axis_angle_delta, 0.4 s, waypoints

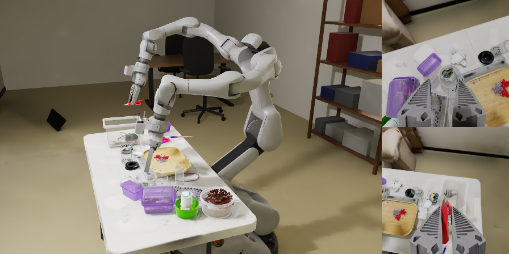R 603 -340 275, 34 5 -94, 15 -99 0, 29. L 645 227 127, 24 -9 -97, -32 -95 0, 84. Camera 958 1691 856, -32 -88 -34, -94 34 0

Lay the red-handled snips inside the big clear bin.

right position: 4.5 -2.0 -2.3; rotation: -0.02 0.03 -1.00 10.0; gripper: 2.3
left position: 2.7 -4.5 -1.2; rotation: -0.31 -0.78 -0.55 4.8; gripper: 8.7
